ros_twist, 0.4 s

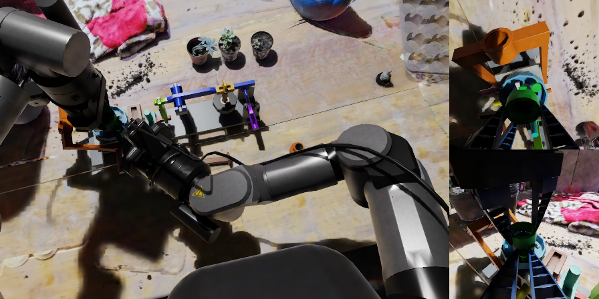R 469 150 102, 74 62 -26, 64 -76 0, 14. L 499 174 116, 0 0 -100, 97 -22 0, 46. Camera 144 -7 841, 30 -6 -95, -21 -98 0

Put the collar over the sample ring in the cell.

right_twist: {linear: {x: 0.000, y: 0.000, z: 0.000}, angular: {x: 0.00, y: 0.00, z: 0.00}}
right_gripper: {position: 0.008}
left_twist: {linear: {x: -0.002, y: -0.005, z: -0.010}, angular: {x: 0.01, y: 0.02, z: -0.02}}
left_gripper: {position: 0.000}
